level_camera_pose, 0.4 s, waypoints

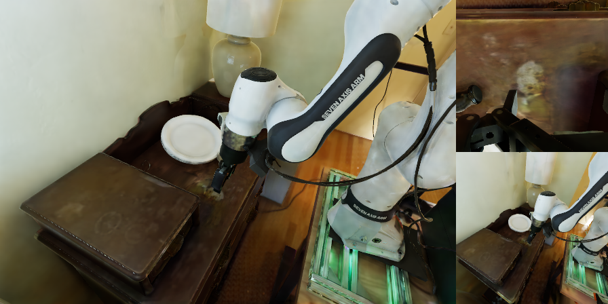R 34 496 454, -13 99 6, -43 0 -90, 89. Camera 604, 6 64 77, 100 -9 0
R509624363487599506457500410089

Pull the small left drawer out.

R497629322471595514457500410089
